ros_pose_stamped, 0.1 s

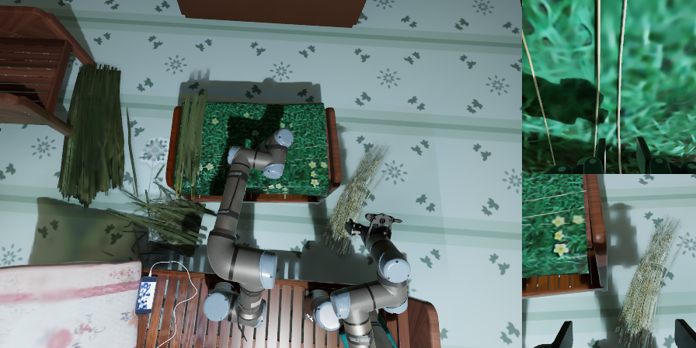R 373 -310 439, 50 -2 -86, -3 -100 0, 88. L 656 147 232, -5 46 -89, -100 -10 0, 31. Camera 232 66 1497, 27 2 -96, 8 -100 0
right_pose: {position: {x: 0.3734, y: -0.3100, z: 0.4386}, orientation: {x: 0.965, y: -0.016, z: 0.260, w: 0.006}}
right_gripper: {position: 0.0876}
left_pose: {position: {x: 0.6559, y: 0.1475, z: 0.2319}, orientation: {x: -0.719, y: 0.654, z: 0.177, w: 0.158}}
left_gripper: {position: 0.0308}

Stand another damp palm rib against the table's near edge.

left_pose: {position: {x: 0.6560, y: 0.1475, z: 0.2162}, orientation: {x: -0.721, y: 0.650, z: 0.181, w: 0.161}}
left_gripper: {position: 0.0149}
